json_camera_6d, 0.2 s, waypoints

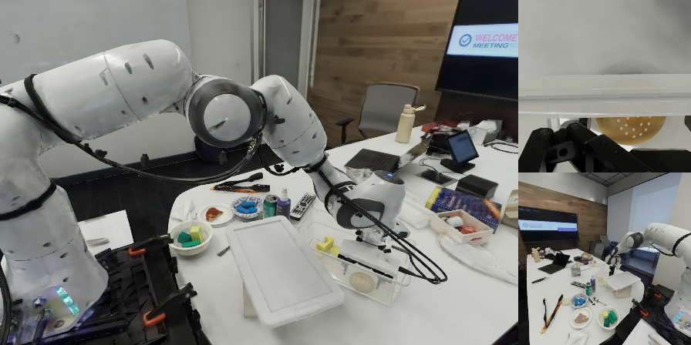R 297 316 785, -3 90 44, -84 -26 48, 88. Camera 655, 0 -90 -45
{"arm": {"position": [0.297, 0.316, 0.785], "rotation": [-0.547, 0.354, -0.759, -0.837, -0.264, 0.480], "gripper": 0.088}}

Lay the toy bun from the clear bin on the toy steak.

{"arm": {"position": [0.303, 0.326, 0.793], "rotation": [-0.542, 0.374, -0.753, -0.841, -0.246, 0.482], "gripper": 0.087}}
